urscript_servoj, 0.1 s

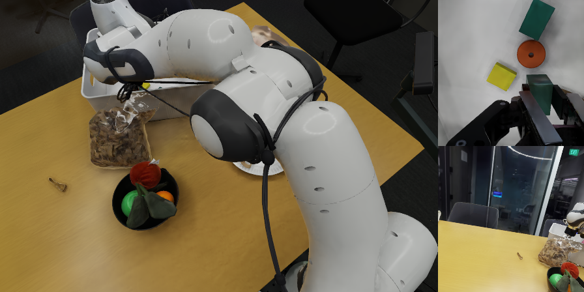R joints -4 45 6 -74 -6 126 -43, 773 -6 47, 11 0 -99, -71 70 -8, 26. Camera 127 204 763, 37 -32 -87, -66 -75 0
servoj([-0.0753, 0.7840, 0.0973, -1.2955, -0.1034, 2.2011, -0.7426])
rq_move(175)

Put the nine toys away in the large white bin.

servoj([-0.0754, 0.7788, 0.0965, -1.2972, -0.1037, 2.1998, -0.7424])
rq_move(254)
